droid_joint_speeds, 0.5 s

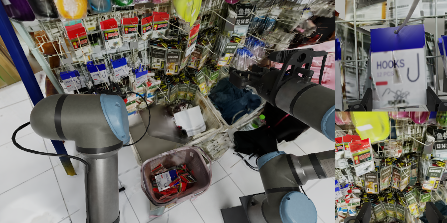R joints -9 -47 -119 -81 30 64, 396 -211 875, 90 5 -43, 5 -100 0, 75. L joints -97 -138 -115 80 112 2, 654 269 589, 96 24 13, 24 -97 0, 68. Camera 53 112 1229, 52 -17 -84, -17 -98 9

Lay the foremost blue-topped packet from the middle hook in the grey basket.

[0.00, 0.00, 0.00, 0.00, 0.00, 0.00, 0.15, -0.14, 0.10, -0.19, 0.02, 0.18, -0.01, 0.40]
